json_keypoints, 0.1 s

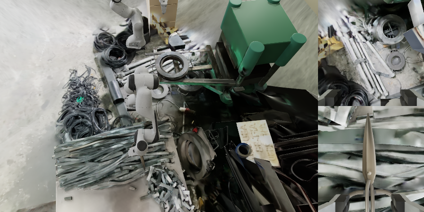R -11 -915 142, -10 9 -99, -98 -19 8, 49. L 278 523 327, 0 0 -100, -1 -100 0, 69. Camera 105 -1332 1781, 3 45 -89, 100 -7 0
{"right": {"points": [1.6, -925.8, 261.2, 23.2, -908.3, 139.4, -44.5, -921.4, 145.2]}, "left": {"points": [278.7, 523.0, 446.5, 277.5, 478.4, 326.6, 278.8, 567.1, 326.4]}}

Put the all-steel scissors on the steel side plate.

{"right": {"points": [6.8, -937.1, 255.0, 27.0, -921.2, 132.6, -41.5, -934.5, 139.7]}, "left": {"points": [278.4, 523.0, 446.6, 277.2, 477.7, 326.7, 278.6, 567.6, 326.5]}}
